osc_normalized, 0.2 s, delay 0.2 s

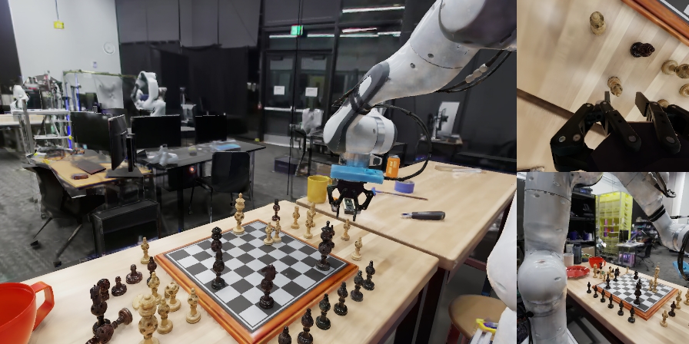R 454 -293 75, 0 2 -100, 88 47 1, 43. Camera 50 477 420, 70 -67 -25, -68 -73 4

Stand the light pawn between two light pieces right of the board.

[0.150, 0.303, 0.063, 0.041, 0.010, -0.207, 0.00]
